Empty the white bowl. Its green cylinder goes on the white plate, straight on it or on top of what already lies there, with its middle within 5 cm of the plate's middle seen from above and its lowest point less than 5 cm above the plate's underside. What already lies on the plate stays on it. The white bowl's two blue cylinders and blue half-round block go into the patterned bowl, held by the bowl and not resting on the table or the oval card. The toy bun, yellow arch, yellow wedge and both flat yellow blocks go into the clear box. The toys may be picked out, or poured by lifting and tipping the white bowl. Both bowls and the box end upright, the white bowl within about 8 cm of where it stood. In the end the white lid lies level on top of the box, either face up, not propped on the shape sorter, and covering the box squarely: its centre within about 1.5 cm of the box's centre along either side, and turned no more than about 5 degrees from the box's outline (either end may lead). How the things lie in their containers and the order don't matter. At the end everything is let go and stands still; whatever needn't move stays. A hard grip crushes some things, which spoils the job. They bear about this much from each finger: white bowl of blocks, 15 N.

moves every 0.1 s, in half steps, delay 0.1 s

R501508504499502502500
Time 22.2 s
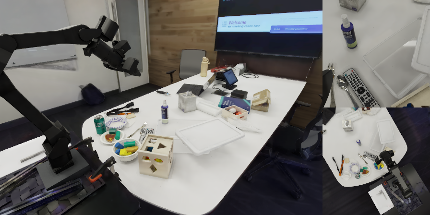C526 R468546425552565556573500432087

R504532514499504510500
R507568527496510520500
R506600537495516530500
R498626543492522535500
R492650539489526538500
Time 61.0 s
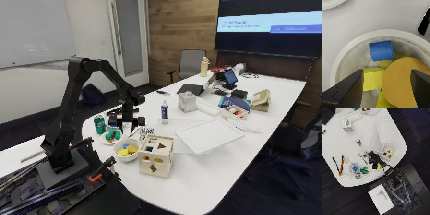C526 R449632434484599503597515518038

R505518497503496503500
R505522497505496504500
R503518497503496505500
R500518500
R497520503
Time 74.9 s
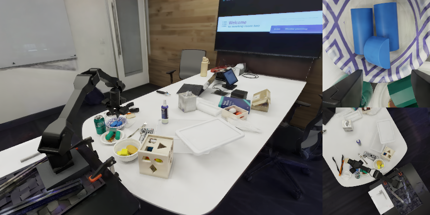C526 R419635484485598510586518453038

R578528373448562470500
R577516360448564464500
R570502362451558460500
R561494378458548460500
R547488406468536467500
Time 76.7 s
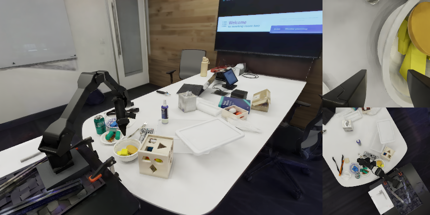C526 R443641441516589457534455418031

R504524487
R505524489
R505524489
R503524489
R505522489
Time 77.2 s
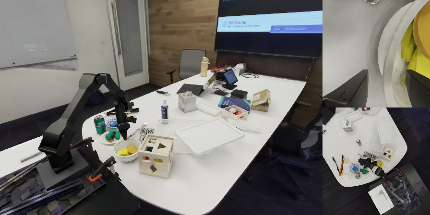C526 R444646438516589457534455418030

R504516493500500500485
R501510496500500500485
R501504498500500500488
hold
hold
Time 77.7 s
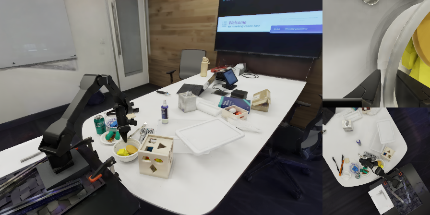C526 R444649437516589457534455418008

hold
hold
hold
R500490500
R500478500
R511440512508492500500
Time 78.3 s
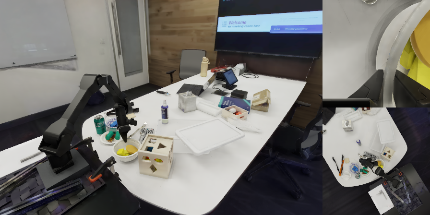C526 R444648437516589457534454418006

R524408526519486499500
R532392533523482499500
R530392532523482499500
R528394531523482499500
R529394529521482498500
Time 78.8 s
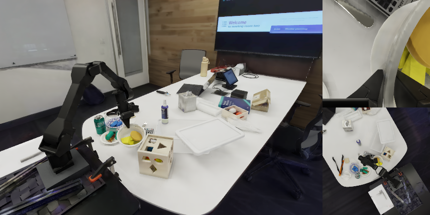C526 R450626444520594474545468417007

R530392532521482498500
R530392532523482501500
R518434518515490500500
R505478506
hold
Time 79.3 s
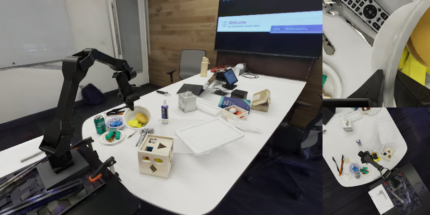C526 R456604450523597492555480419007

hold
hold
hold
R518498516507500498500
R560496558521500492500
R614488601537500482500
